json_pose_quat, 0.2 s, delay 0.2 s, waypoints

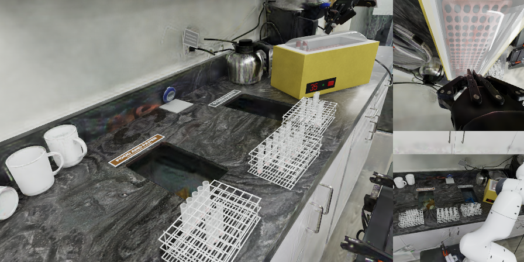R 557 -394 215, 21 53 -82, -93 37 0, 7. Camera 105 671 414, 66 -57 -49, -68 -73 -7
{"arm": {"position": [0.557, -0.394, 0.215], "rotation": [0.248, -0.535, 0.790, 0.169], "gripper": 0.007}}

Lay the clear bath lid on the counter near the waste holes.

{"arm": {"position": [0.558, -0.391, 0.248], "rotation": [0.244, -0.537, 0.790, 0.166], "gripper": 0.000}}
